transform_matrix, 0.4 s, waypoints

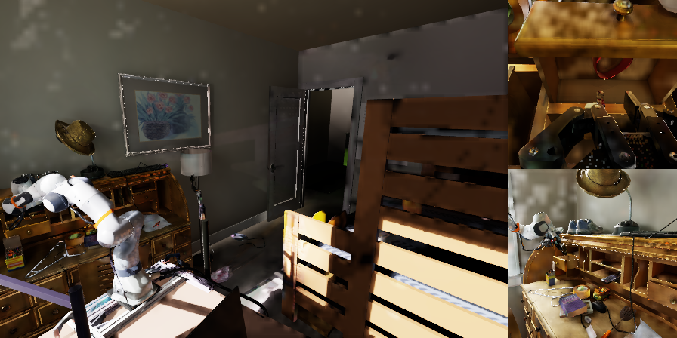R 876 132 268, 53 -12 -84, 21 98 0, 26. Camera -1104 565 919, 52 -83 -23, -85 -53 0
matrix: -0.818 0.215 0.534 0.876 0.180 0.977 -0.117 0.132 -0.546 0.000 -0.838 0.268; gripper: 0.026

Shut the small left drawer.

matrix: -0.757 0.212 0.618 0.802 0.163 0.977 -0.136 0.150 -0.633 -0.002 -0.774 0.275; gripper: 0.019
